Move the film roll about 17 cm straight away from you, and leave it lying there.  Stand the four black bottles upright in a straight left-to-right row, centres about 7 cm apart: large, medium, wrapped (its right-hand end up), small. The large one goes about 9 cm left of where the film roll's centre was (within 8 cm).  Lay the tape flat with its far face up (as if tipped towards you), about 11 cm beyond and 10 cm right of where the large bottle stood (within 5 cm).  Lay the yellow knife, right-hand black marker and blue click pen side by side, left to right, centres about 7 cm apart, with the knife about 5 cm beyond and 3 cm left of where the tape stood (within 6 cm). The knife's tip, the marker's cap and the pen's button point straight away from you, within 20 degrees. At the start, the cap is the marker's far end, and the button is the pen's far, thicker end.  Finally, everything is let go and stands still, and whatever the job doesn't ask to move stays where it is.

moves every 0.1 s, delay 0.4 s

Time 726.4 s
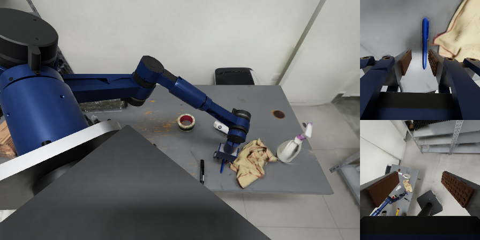C552 R646528212537581546525539411076 L554708345507598518593500464033 E540551

hold
L502504500500498501500
L503508500501495501500
L502511497500497500500
L501513497
L501512499
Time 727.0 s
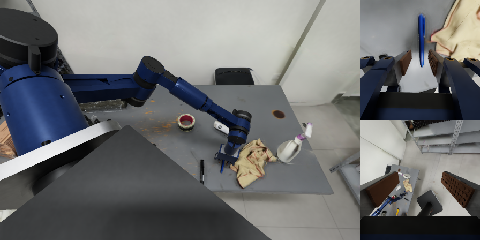C552 R646528212537581546525539411076 L555708345506598518594501465033 E540551

L500511498
L499511498
L499508498
L500506498
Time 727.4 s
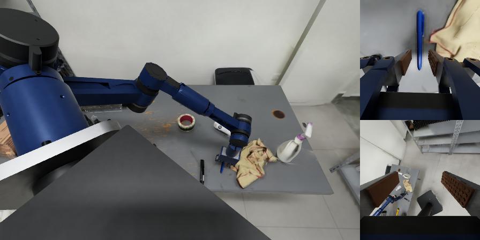C552 R646528212537581546525539411076 L556713345506598518595501467033 E540551

L500503499500500500493
L499501500500500500493
L500500500500500500485
L500500500500500500485
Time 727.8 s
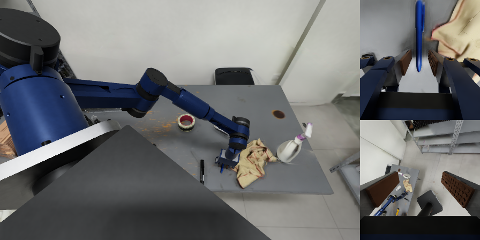C552 R646528212537581546525539411076 L556717344506598518595501468033 E540551

L500500500500500500486
L500500500500500500490
L500500500500500500492
L500500500500500500492
